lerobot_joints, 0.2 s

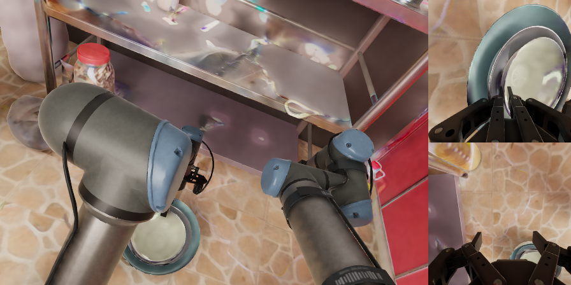R joints -80 -90 -112 -58 88 98, 525 -296 361, 17 0 -99, -99 -2 -17, 88. L joints -98 -128 -101 -67 84 82, 470 22 93, -44 -5 -89, -90 -1 44, 9. Camera -5 9 998, 70 -5 -72, 24 -92 30
{"right_j1.pos": -79.7, "right_j2.pos": -90.4, "right_j3.pos": -112.2, "right_j4.pos": -57.6, "right_j5.pos": 88.1, "right_j6.pos": 98.0, "right_grip.pos": 100, "left_j1.pos": -97.9, "left_j2.pos": -128.0, "left_j3.pos": -100.6, "left_j4.pos": -67.2, "left_j5.pos": 83.6, "left_j6.pos": 81.6, "left_grip.pos": 10}

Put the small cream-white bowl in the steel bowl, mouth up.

{"right_j1.pos": -79.7, "right_j2.pos": -90.4, "right_j3.pos": -112.2, "right_j4.pos": -57.6, "right_j5.pos": 88.1, "right_j6.pos": 98.0, "right_grip.pos": 100, "left_j1.pos": -97.8, "left_j2.pos": -127.7, "left_j3.pos": -101.0, "left_j4.pos": -66.6, "left_j5.pos": 83.4, "left_j6.pos": 81.9, "left_grip.pos": 0}
